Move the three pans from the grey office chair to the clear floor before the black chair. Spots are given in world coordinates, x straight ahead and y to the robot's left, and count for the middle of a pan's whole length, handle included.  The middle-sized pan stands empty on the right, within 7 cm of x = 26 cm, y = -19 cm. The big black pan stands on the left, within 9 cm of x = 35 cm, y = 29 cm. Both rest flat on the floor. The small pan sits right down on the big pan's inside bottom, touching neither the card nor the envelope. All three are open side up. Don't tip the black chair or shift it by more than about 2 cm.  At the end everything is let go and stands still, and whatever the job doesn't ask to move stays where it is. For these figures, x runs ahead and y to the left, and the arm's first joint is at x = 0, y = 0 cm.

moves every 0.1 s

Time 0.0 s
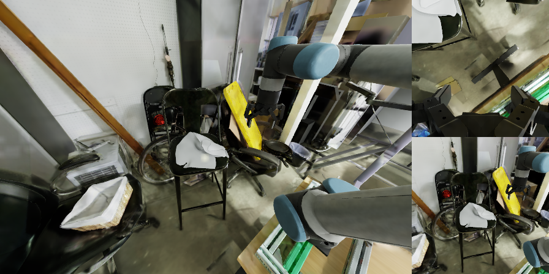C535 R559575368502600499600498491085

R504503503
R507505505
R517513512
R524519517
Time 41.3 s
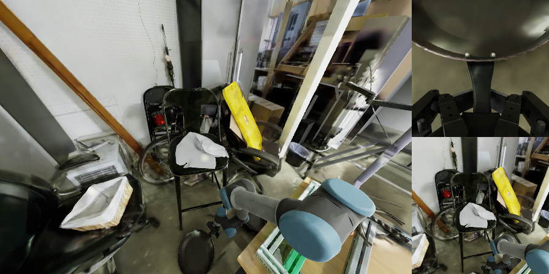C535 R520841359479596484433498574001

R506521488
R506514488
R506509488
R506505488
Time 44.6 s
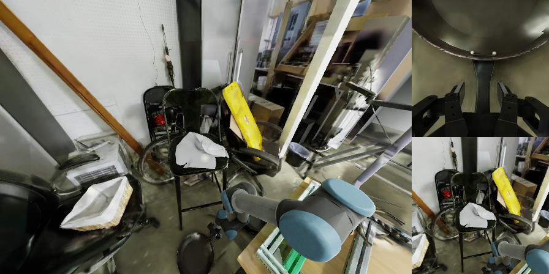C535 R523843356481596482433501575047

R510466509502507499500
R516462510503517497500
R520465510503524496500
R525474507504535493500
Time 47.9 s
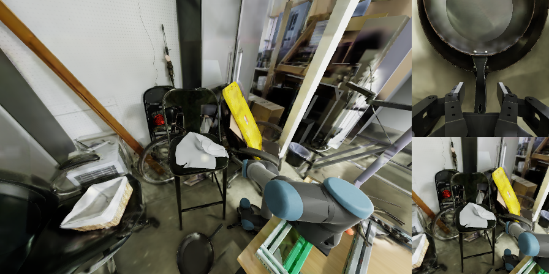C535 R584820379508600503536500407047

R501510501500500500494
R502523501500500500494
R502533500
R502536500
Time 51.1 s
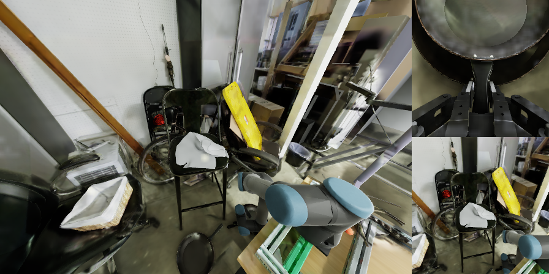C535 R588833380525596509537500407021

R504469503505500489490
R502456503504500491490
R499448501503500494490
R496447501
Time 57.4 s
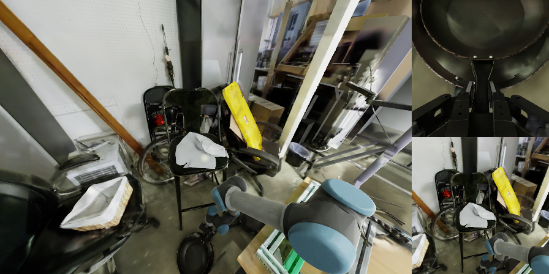C535 R506833353486596478416500554021

R501518499
R500515499502500499490
R500508499
R500504500
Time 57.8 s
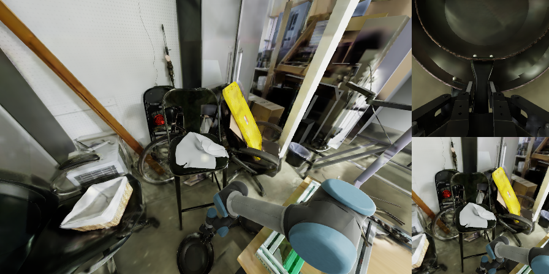C535 R506838353486597479416500554021

hold
hold
hold
hold
R500500500500500499530
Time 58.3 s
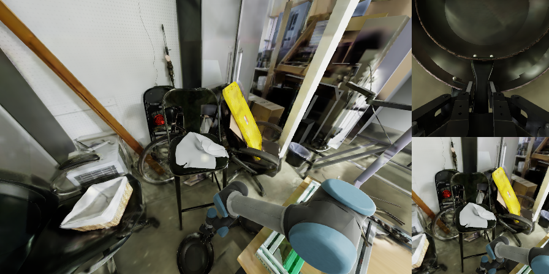C535 R506838353487597479416500554021

R499499500500500499530
R499499500500500500530
R498499502501500501523
R499499501500500500510
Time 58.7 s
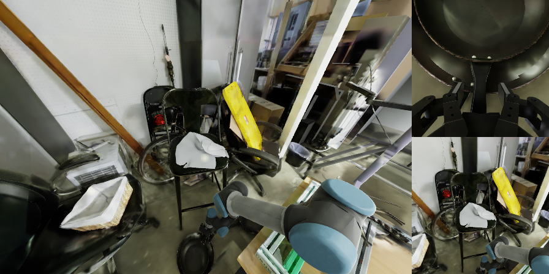C535 R506838353487597480416500554051

hold
hold
hold
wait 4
R500494502
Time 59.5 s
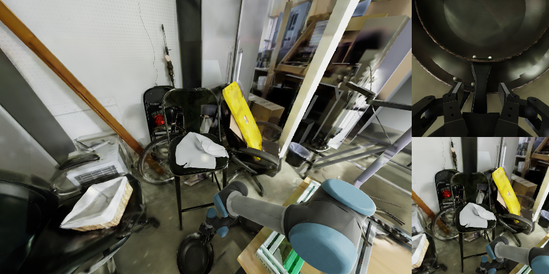C535 R506838353487597479416501554051

R501489502
R503474503
R504463502
R505444498502500500500
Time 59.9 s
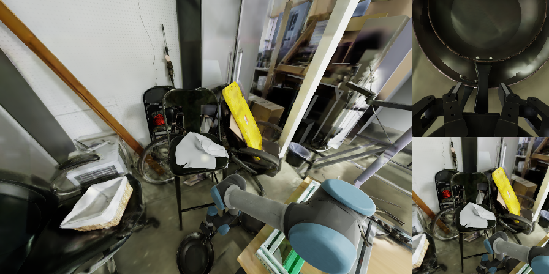C535 R508828352487597479416501554051

R505433493
R505427485
R504428480501500499500
R502440479
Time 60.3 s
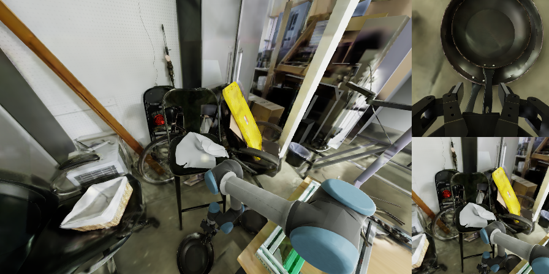C535 R510802346488597481416501554051

R502449482502500499500
R501468488
R501478491
R500491496
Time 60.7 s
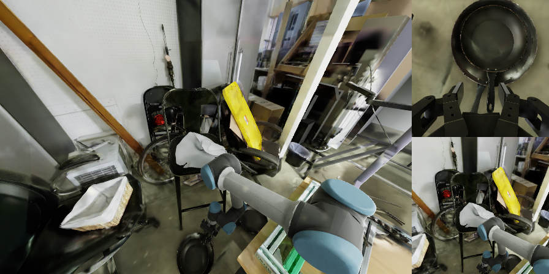C535 R510791342489598482416500554051

R499496499
hold
hold
hold
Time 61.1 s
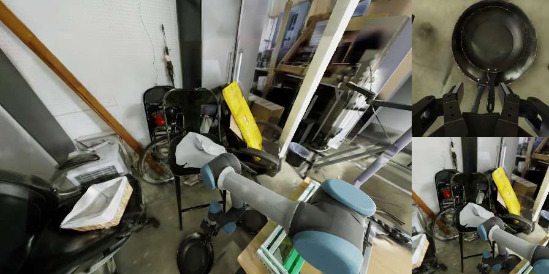C535 R510790342489598482416500554051

hold
hold
hold
hold
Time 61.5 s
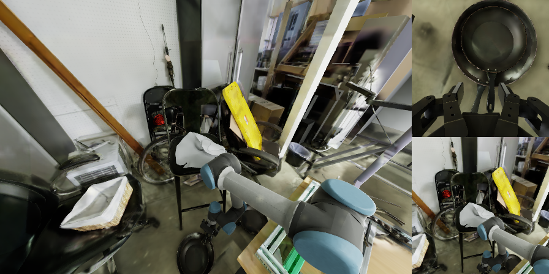C535 R510790341489598482416500554051

hold
hold
hold
hold
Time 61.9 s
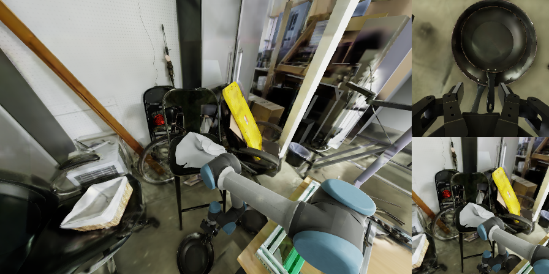C535 R510790342489598482416500554051

hold
hold
hold
hold
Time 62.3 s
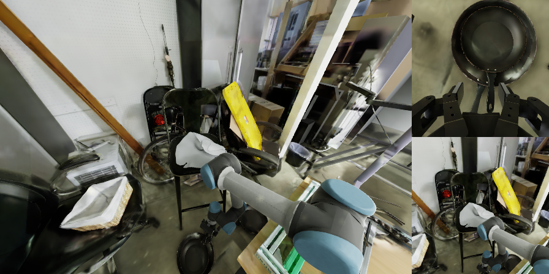C535 R510790342489598482416500554051

done
